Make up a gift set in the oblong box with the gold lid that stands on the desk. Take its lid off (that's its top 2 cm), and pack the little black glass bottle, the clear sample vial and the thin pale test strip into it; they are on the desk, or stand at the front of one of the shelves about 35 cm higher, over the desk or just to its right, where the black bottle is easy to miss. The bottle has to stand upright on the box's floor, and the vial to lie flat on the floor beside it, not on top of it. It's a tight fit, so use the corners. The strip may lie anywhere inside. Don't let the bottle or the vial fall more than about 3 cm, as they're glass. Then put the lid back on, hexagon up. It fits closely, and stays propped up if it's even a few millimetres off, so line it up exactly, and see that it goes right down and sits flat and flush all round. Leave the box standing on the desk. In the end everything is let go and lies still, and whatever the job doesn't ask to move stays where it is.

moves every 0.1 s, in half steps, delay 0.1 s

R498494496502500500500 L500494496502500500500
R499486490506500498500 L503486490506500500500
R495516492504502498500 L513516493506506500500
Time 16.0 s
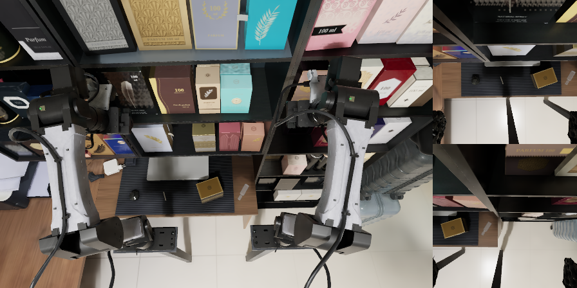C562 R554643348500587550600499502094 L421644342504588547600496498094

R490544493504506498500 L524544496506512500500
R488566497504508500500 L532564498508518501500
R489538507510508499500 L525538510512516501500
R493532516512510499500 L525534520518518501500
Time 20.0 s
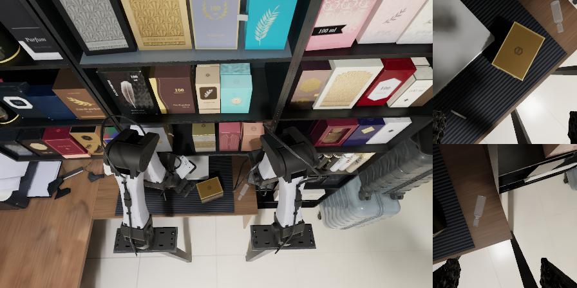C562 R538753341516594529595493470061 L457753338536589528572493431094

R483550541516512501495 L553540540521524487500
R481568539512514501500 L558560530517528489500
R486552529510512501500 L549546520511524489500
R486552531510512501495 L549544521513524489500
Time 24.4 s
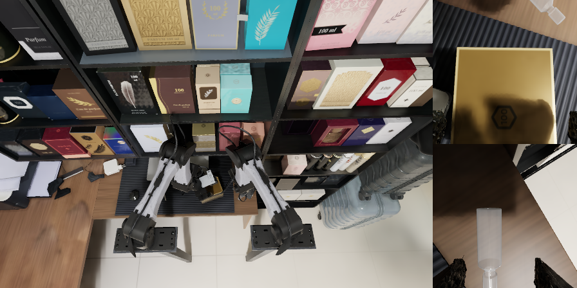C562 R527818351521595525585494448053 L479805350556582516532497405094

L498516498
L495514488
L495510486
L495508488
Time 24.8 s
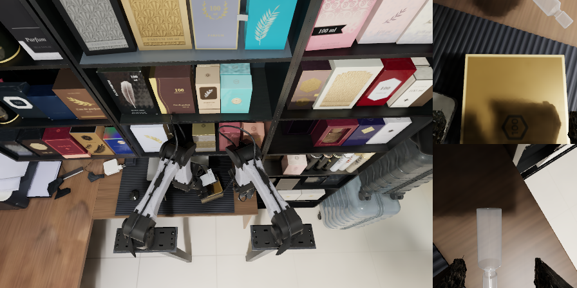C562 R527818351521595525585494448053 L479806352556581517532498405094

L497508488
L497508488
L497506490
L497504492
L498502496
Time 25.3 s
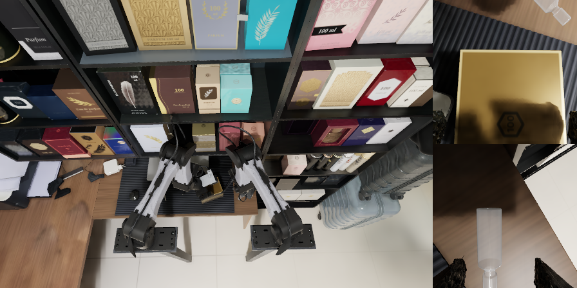C562 R527818351521595525585494448053 L479807350555582516532497405094

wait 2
L500502496
L500502494
L500502494
L500502496
hold
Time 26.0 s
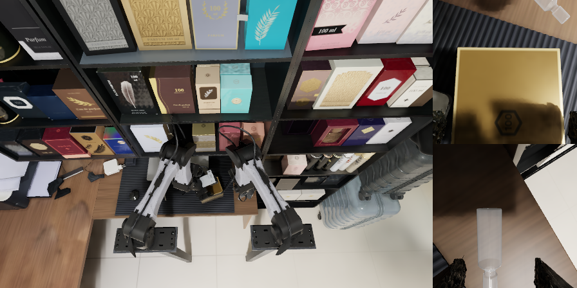C562 R527818351521595525585494448053 L479808350555582515532496405094

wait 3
L500506500
L500512500
L500516500
L503516508
L505508512
L505502512
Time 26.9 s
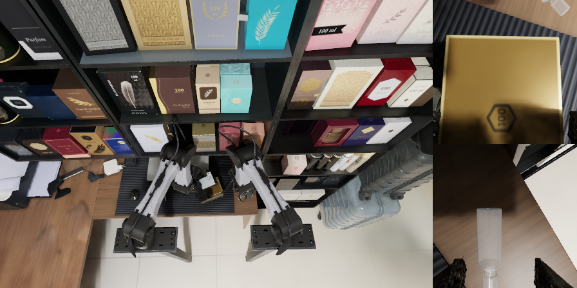C562 R527818351521595525585494448053 L478810348554583514532495405094

L507498513
L507498513
L507498513
L507498513
L505496512
L505496508
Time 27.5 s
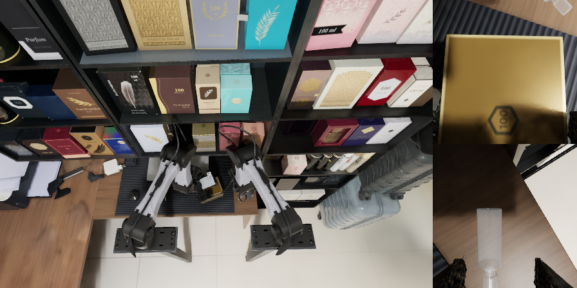C562 R527818351521595525585494448053 L478811349555582515532496405094

L504498506
L504498504
L504498504
hold
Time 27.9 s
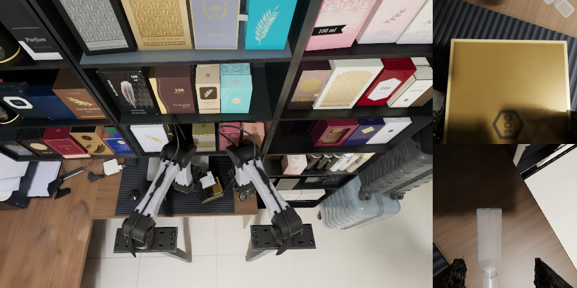C562 R527818351521595525585494448053 L478811350555582515532496405094

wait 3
L500498502500498500495
L500498502500498500495
L500498502500500500494
L500498502502500500494
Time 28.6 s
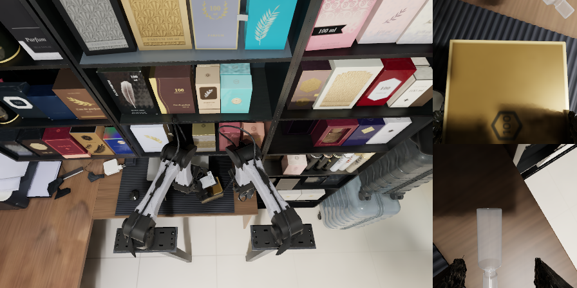C562 R527818351521595525585494448053 L479811349555582515533496406088

L500498502502500500494
L500498502502500500495
L500498502502500500495
L503490512504500498507
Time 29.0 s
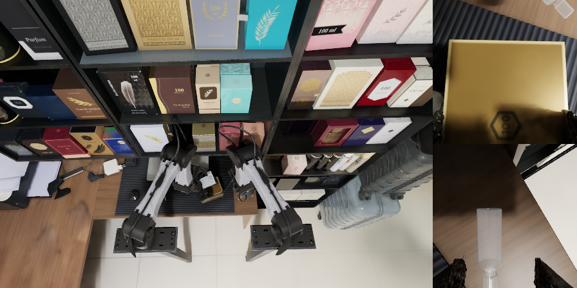C562 R527818351521595525585494448053 L479811349555582515532496406087

L506482525506500498500
L495458518506494498500
L483434513506486498500
R490518505504498502500 L462438499504476498500
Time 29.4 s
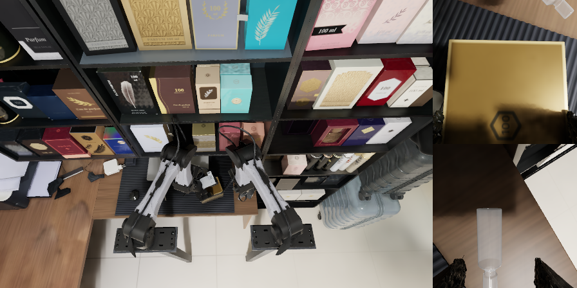C562 R527818351521595525585494448053 L478808348555582516533496406087

R477538510506496502500 L447458488502468500500
R479536507504496502500 L455476507504472500500
R492544495 L445478508506466500500
R505548490500502500500 L435476505508460501500
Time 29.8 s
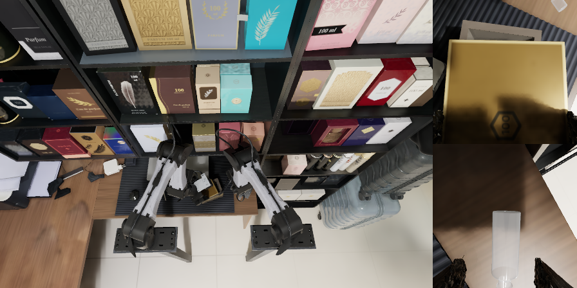C562 R524823353519594528587497451053 L471804344552583521545494411087

R507542492 L444480502506466500500
R509538487 L432490497504460500500
R509530491 L428498499506456500500
R504522496 L436502493504464502500
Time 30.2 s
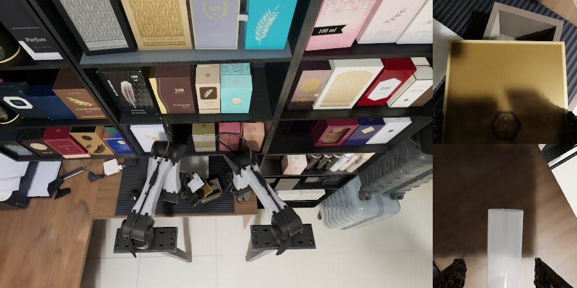C562 R524829353519594528587497451053 L464802343548582531559496419087

R506514494 L429512483500462502500
R509508491 L426516491500458502500
R509506491 L440514496502466502500
R509506491 L434524497500460502500
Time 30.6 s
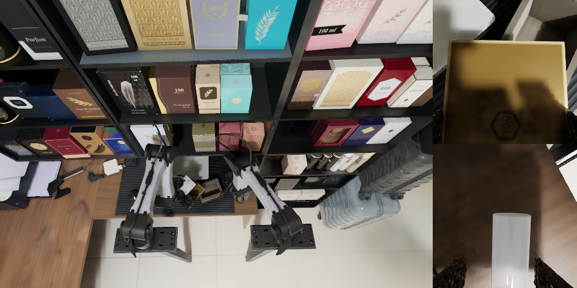C562 R524830354519594529587498450053 L452805340539583540576496435087

R509506491 L434530501502458502500
R507506492 L437548514502450502500
R506504494 L440560526502444504500
R504500498 L462540527502460502500
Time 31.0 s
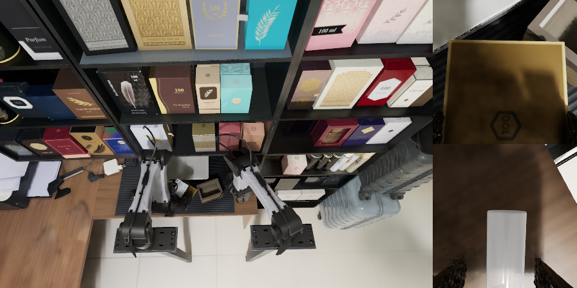C562 R524831352519594529587498450053 L445813340530584546588495452088

L476536530504464502500
L484536527502470502500
L488544523502472502500
L489540517500474502500
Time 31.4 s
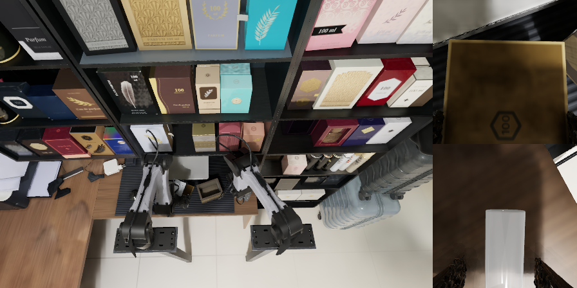C562 R524831352519594528586498450053 L443819344523582552593497465088

L487528507498478502500
L488528495496484504500
L489528491496490504500
L489530491496492504500
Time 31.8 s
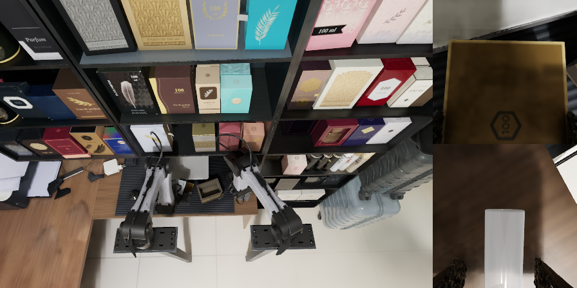C562 R524831352519594528586498450053 L443822346519582554596497471088

L489528491496494504500
L490526493496496504500
L491526491496496504500
L491524489496496504500
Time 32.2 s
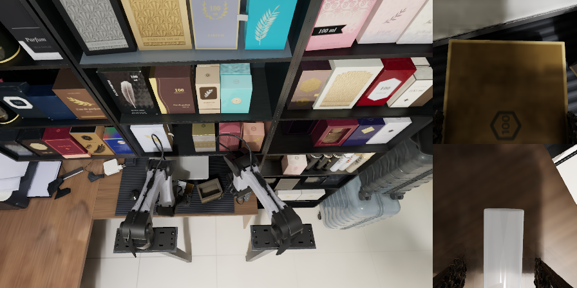C562 R524831352519594528586497450053 L443825346519581556596497472088

L491518487496496504500
L491514487494496504500
L491510491496496504500
L492508493496496504500
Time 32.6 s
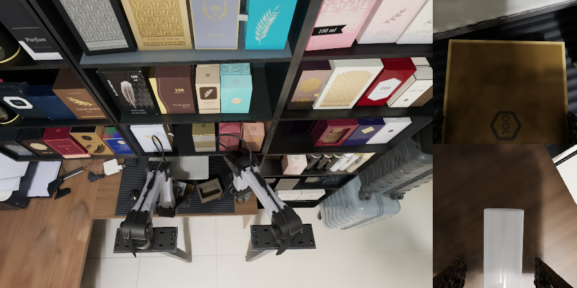C562 R524831352519594528586497450053 L443826346519581555596496472088

L492508493496496504500
L493508491496498504500
L496508494
L498506496
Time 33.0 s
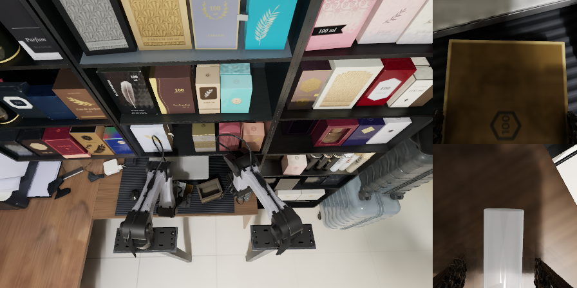C562 R524831352519594528586497450053 L442827345517582555596497474088

L498502498
hold
hold
hold
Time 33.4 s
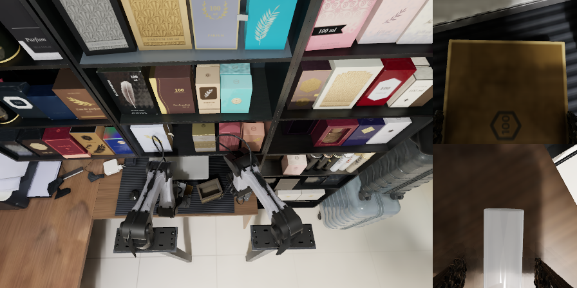C562 R524831352519594528586497450053 L442828345517582554597498474088

R500500502502500502495
R500500502502500502495
R498500504502500502494
R498500506502500502494
R498500504502500502494
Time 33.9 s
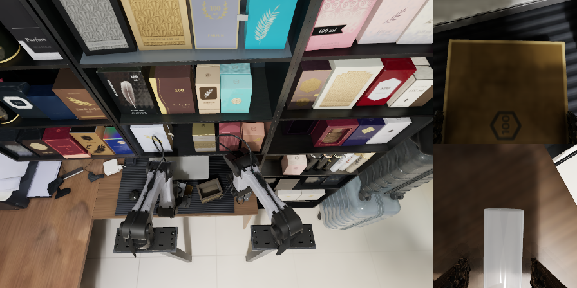C562 R524831352519594528586497450046 L442828345517582554597498474088

R498500502502500500494
R498500502502500500494
R498500502502500500494
R500500500500500500494
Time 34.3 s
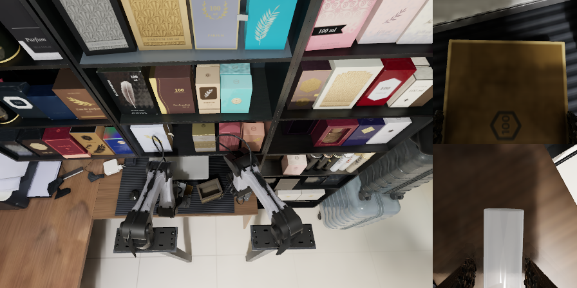C562 R524831352519594528586497450037 L442828345517582554597498474088

R500500500500500500494
R500500500500500500494
R500500500500500500494
R500500500500500500494
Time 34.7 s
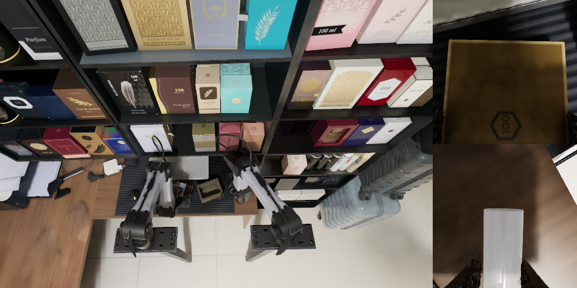C562 R524831352519594528586497450030 L442828345517582554597498474088

R500500502500500500494
R500500500500500500494
R500500500500500500495
R500500498500500500495
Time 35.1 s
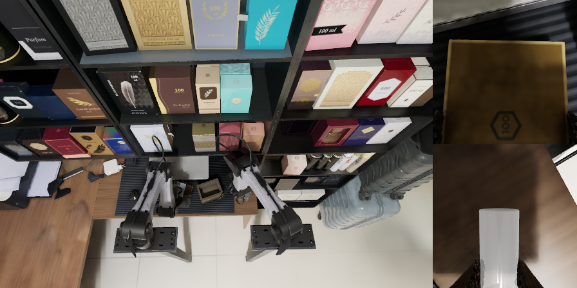C562 R524831352519594528586497450026 L442828345517582554597498474088

R500500500500500500507
hold
hold
hold
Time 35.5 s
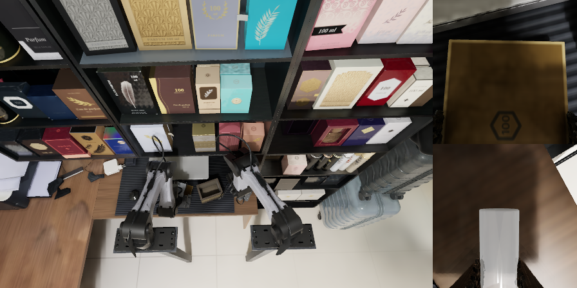C562 R524831352519594528586497450026 L442828345517582554596498474088

L502498502500500500514
L500500502500500500506
L500500502500500500505
hold
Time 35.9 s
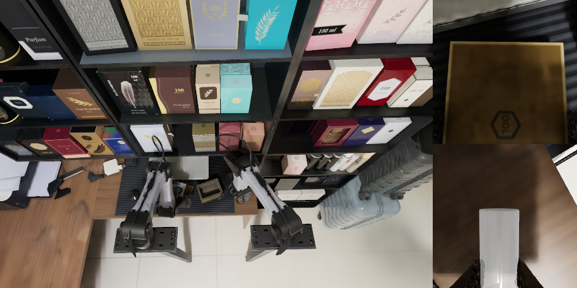C562 R524831352519594528586497450026 L442828345517582554596498474093

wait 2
R493492514504500502500 L501492514502500498500
R486484525506500502500 L502484528506500498500
R482460525506494502500 L498458528502498500500
R480434525504486500500 L494432528500498500500
R474430526506476498500 L465432520496496500500
R461440539508468499500 L435452511494492502500
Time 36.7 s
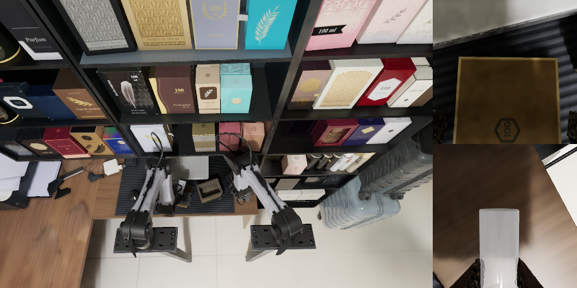C562 R525827350520594527587495451026 L441822348516582555597498474093

R455458539510462499500 L416474496490490501500
R456464529508458499500 L421486478486494499495
R461466519506458496500 L432486475484498497495
R460466521506458498500 L433484481486500495494
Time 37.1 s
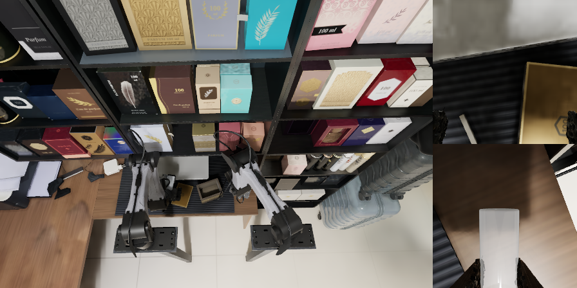C562 R522822352517593531593494464026 L426817349507584554599501484090

R456464527506456498500 L433482485486500493494
R450460533508456501500 L433480487486500493494
R448460532508454501500 L437482483486500493494
R446462528506454500500 L439482480487500491494
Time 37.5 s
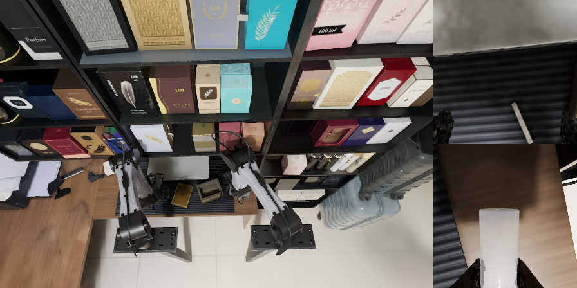C562 R520819352515593534598490483026 L409814349502587550600503492081

R446464526504454500500 L439484478485500491494
R446464524504454498500 L439484478485498489494
R446464524504456498500 L437484483487498489494
R446464522504456498500 L437482485487498489494
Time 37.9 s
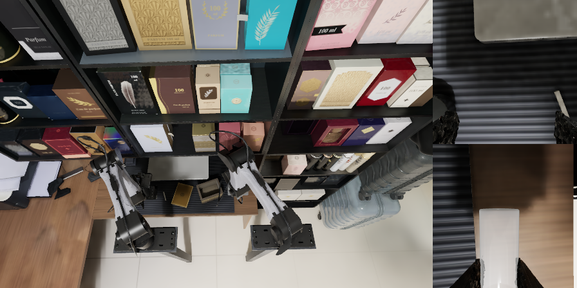C562 R517816353512593536599487501026 L396811346499590544600502497072

R446466522502456498500 L432482491489498489494
R446466520502456496500 L430480497491498491494
R446466520500456496500 L430480497491496489494
R449468514500456494500 L434482493491496489494
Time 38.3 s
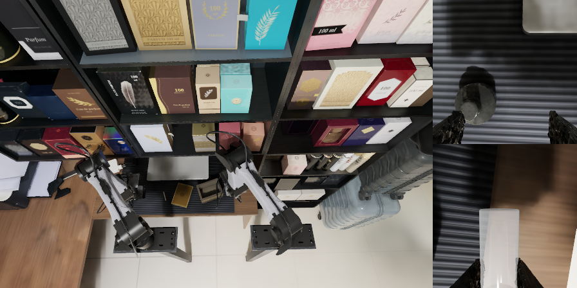C562 R513813354509592538597483518026 L382809345496592540600503502063

R447468510497452492500 L459506485489496487494
R447468506495446488500 L484530477487498485494
R446466504493442483500 L508530478489500485494
R444466504493442483500 L524530474489502483494
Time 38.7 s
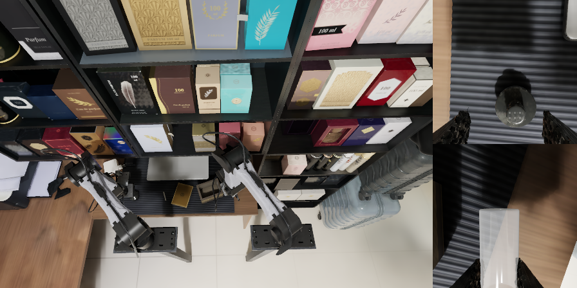C562 R508810355507592539589477538026 L371808347494592538600504505054

R444468502491442481500 L541532463489502483494
R448468498491442479500 L541530461489500483494
R446468500492442477500 L536528466493500485494
R443468508493442479500 L534526468493500485494
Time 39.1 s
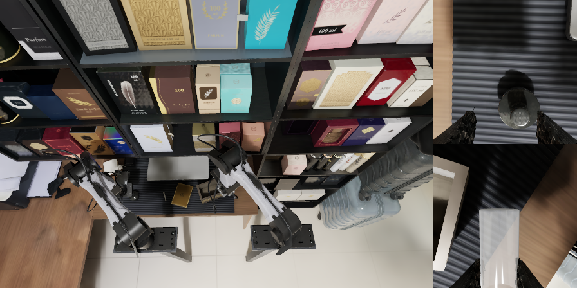C562 R503807353507593537574471561026 L372809346496593536600502504046

R441466514495442480500 L530522474495500488500
R443464518495444480500 L523512486497500490500
R443464516496444478500 L510502501
R443464516496444478500 L502498506
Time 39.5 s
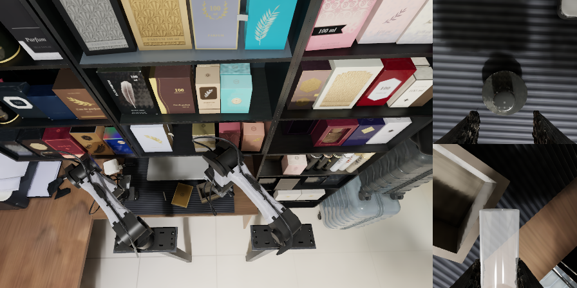C562 R497805353507593535553467578026 L376812342501595532600497505043

R443464514494444477500 L499496508
R445466512494444477500 L498496506
R456474505492446477500 L498498504
R464482497490450477500 L498498504
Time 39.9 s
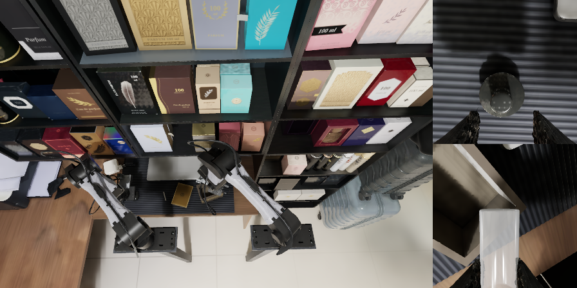C562 R492803354508594534529466589026 L377812342502594533600496504042

R466484498490450477500 L498498502
R462484499488448477500 L498498502
R456486499487446479500
R456488497485444479500
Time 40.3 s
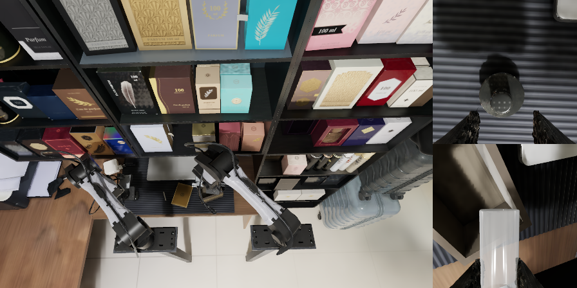C562 R488802354509594532508468594026 L377812342502594533600496504042

R460492493483444479500 L498498502
R467496488481446479500
R477502484481456481500
R490512477483466483500
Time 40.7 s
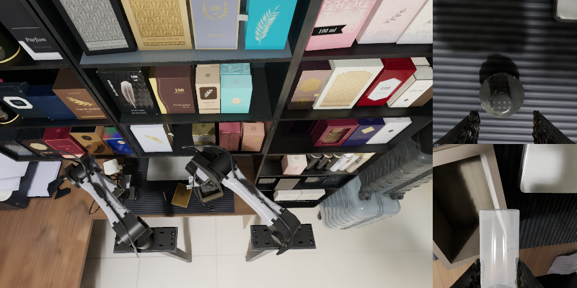C562 R480799357509595531481471594026 L377812342502594533600496504042

R498522474483474485500
R502532470483478487500
R504536468483478487500
R502536468483478489500
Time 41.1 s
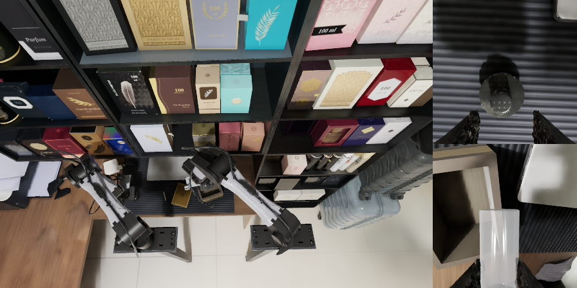C562 R478801358510595529472474593026 L377812342502594533600496504042

R500530470485482489500
R500524472486486493500
R502520472486490493500
R504518474488490495500
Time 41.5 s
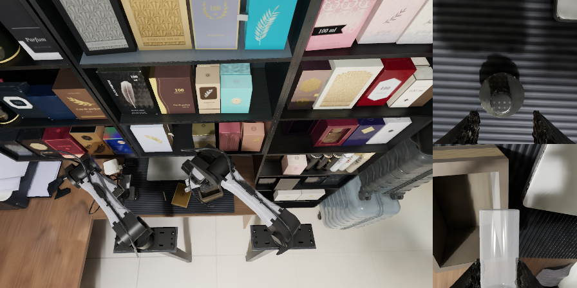C562 R478802357511595528467477592026 L377812342502594533600496504042

R504518474488492495500
R504518474488492495500
R504516476490494497500
R503510482492496497500
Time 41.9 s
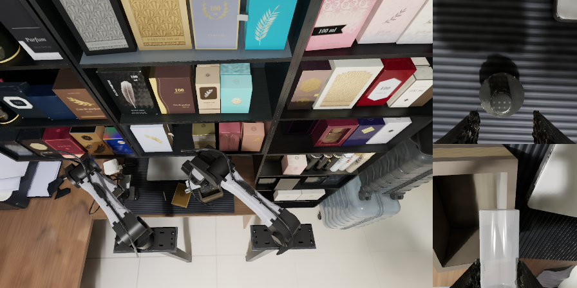C562 R478804356512596526464480591026 L377812342502594533600496504042

R501504490
hold
hold
hold
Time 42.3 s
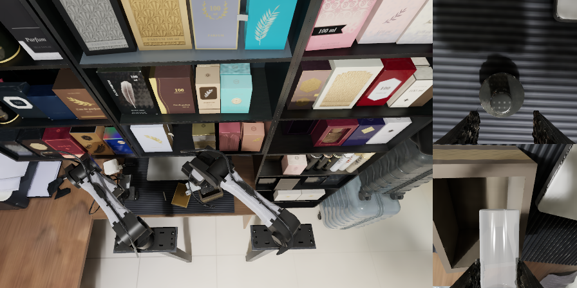C562 R479804354513596524463482591026 L377812342502594533600496504042

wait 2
R494502498500498500500 L494522504502500502500
R490506493 L490546505
R490506493 L492558505
R494504494 L505564492
R500502496 L517548481
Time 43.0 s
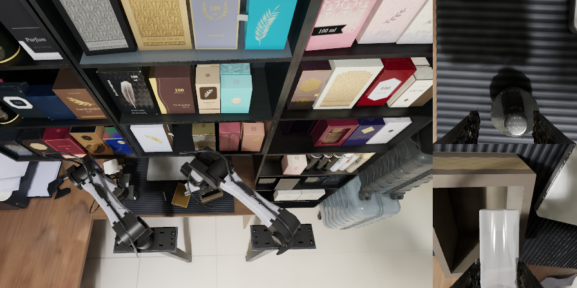C562 R477805354512596524462482591026 L373817345500593536600499504042

L515532483
R506514500 L511520487
R508526503 L509516489
R508538503 L509518487
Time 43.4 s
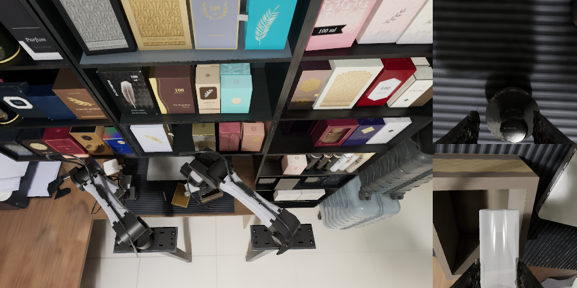C562 R477806353512596524462482591026 L374818345500594535600498504042

R506542502 L509518487
R502542504 L511516487
R498540506502500502500 L511512487
R498540506 L507506490
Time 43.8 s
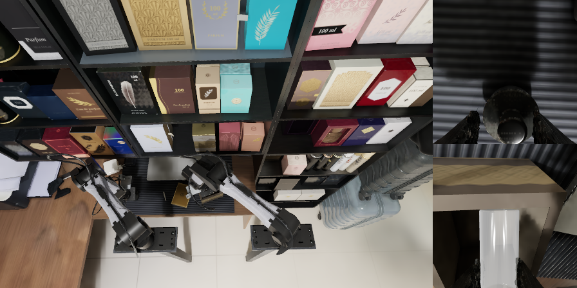C562 R478813353513596524462483591026 L375820344500594535600498504042

R498538504 L502502496
R498532504502500502500
R500524502
R500520502
